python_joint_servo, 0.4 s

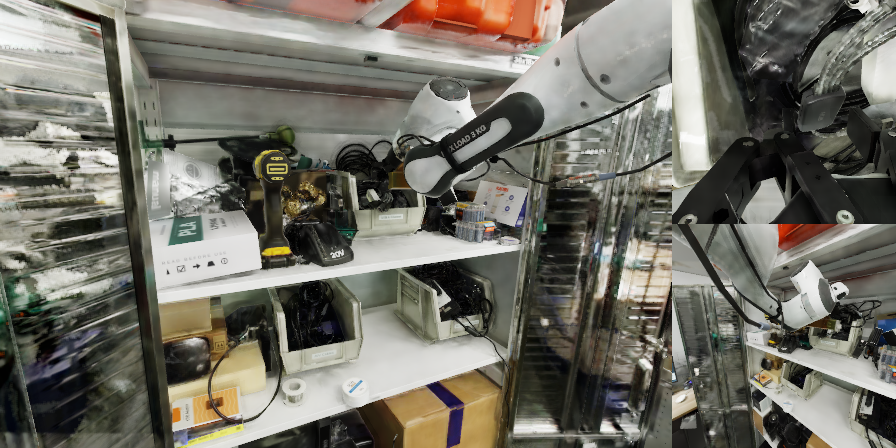R joints 1 30 -8 -82 -25 166 32, 882 -84 463, 80 -21 -57, 26 96 1, 44. Camera 158 451 541, 86 -46 -21, -47 -88 1
arm.servo_j([0.015, 0.532, -0.144, -1.426, -0.436, 2.905, 0.563])
arm.gripper.move(0.044)

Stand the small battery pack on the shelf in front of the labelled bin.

arm.servo_j([0.089, 0.409, -0.224, -1.583, -0.506, 2.933, 0.646])
arm.gripper.move(0.046)
